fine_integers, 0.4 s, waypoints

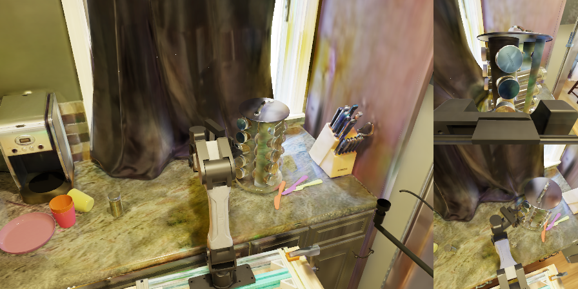R 412 -186 181, 31 -95 -5, -95 -31 -1, 41. Camera -654 214 955, 80 -24 -55, -29 -96 0
41240,-18580,18072,14755,-10874,14156,4078

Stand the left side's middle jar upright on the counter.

35135,-4737,19850,18280,-9290,15008,0
